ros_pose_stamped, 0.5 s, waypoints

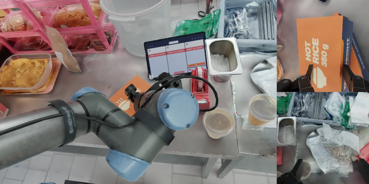R 367 -376 421, 49 -2 -87, -1 -100 2, 87. L 326 128 129, 41 50 -76, -49 -58 -65, 50. Camera 44 -42 689, 49 25 -84, 13 -97 -21
right_pose: {position: {x: 0.3673, y: -0.3760, z: 0.4210}, orientation: {x: 0.968, y: 0.000, z: 0.252, w: 0.011}}
right_gripper: {position: 0.0875}
left_pose: {position: {x: 0.3260, y: 0.1281, z: 0.1292}, orientation: {x: -0.882, y: 0.323, z: -0.117, w: 0.324}}
left_gripper: {position: 0.0500}

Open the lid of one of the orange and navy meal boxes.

left_pose: {position: {x: 0.3342, y: 0.1376, z: 0.1360}, orientation: {x: -0.882, y: 0.323, z: -0.117, w: 0.324}}
left_gripper: {position: 0.0504}
